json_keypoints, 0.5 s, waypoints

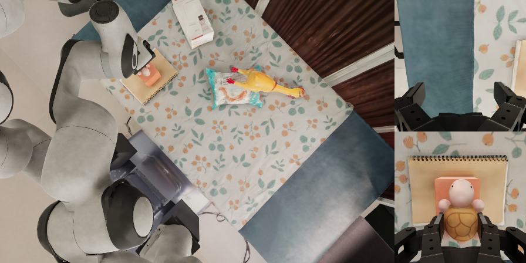R 385 344 133, -1 -1 -100, -100 -1 1, 38. L 437 552 182, 0 0 -100, 0 -100 0, 85. Camera 332 -28 974, 4 5 -100, 73 -69 0
{"right": {"points": [386.3, 346.0, 253.4, 413.7, 344.7, 133.0, 355.4, 344.2, 133.9]}, "left": {"points": [436.9, 551.6, 302.1, 437.2, 499.5, 181.9, 437.0, 604.5, 182.3]}}

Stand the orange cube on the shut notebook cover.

{"right": {"points": [388.3, 334.0, 223.4, 398.2, 334.2, 103.4, 378.0, 334.1, 103.4]}, "left": {"points": [436.6, 551.6, 302.1, 437.1, 499.6, 181.9, 437.0, 604.6, 182.3]}}
